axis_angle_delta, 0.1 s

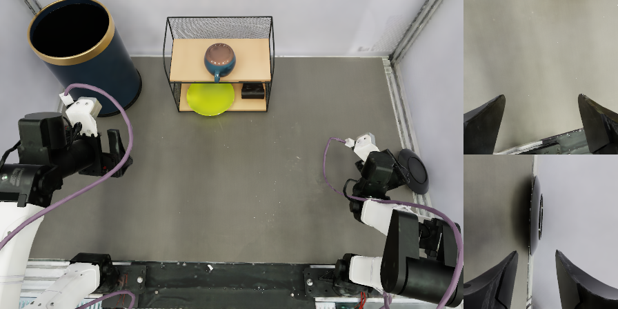R 285 -474 69, 63 -63 -46, 4 -56 82, 45. L 254 260 240, 65 -25 -72, -18 -97 17, 88. Camera -33 -31 906, 40 2 -91, 1 -100 -1

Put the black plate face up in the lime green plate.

right position: -1.7 0.0 -0.1; rotation: -0.59 0.12 -0.80 24.6; gripper: 4.5
left position: 0.0 0.0 0.0
